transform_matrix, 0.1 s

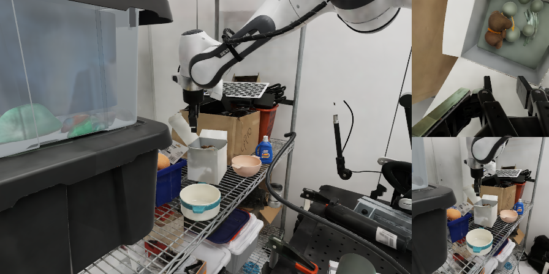R 794 -104 202, 20 -24 -95, -55 77 -31, 35. Camera 185 579 453, 60 -74 -30, -78 -63 0
matrix: -0.809 -0.552 0.200 0.794 -0.587 0.773 -0.240 -0.104 -0.022 -0.311 -0.950 0.202; gripper: 0.035

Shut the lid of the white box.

matrix: -0.517 -0.793 0.322 0.807 -0.842 0.405 -0.356 -0.063 0.152 -0.455 -0.877 0.208; gripper: 0.018
